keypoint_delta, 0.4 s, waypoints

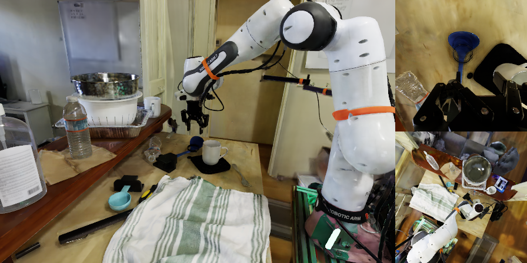R 5 375 952, 6 99 12, 87 1 -50, 67. Camera 507, 2 37 93, 100 -5 0

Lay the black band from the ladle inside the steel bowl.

R480551522498500514516498503
